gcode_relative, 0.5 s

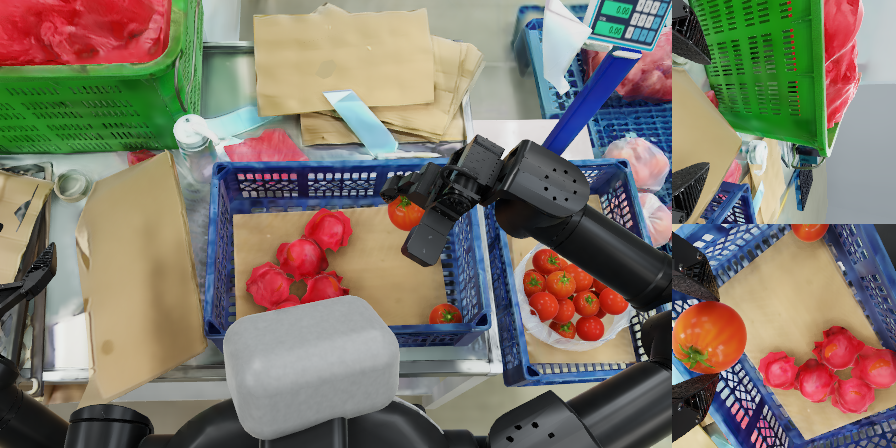R 420 -162 463, 20 23 -95, 45 85 29, 71. L 377 455 509, 90 -34 -26, -35 -94 1, 92. Camera 12 -26 1397, 38 -1 -92, -2 -100 1

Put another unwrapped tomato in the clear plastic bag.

T1 G91 G1 X-18.9 Y-69.3 Z-5.7 A-2.7 B2.5 C3.1 S67.4
